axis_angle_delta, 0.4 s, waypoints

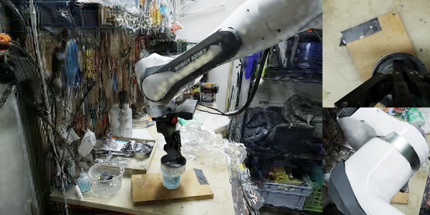R 540 -9 114, -32 -14 -94, -39 92 0, 4. Camera 209 528 506, 57 -75 -32, -79 -61 2

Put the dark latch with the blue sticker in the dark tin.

rotation: 0.67 -0.28 0.69 0.1; gripper: 1.6
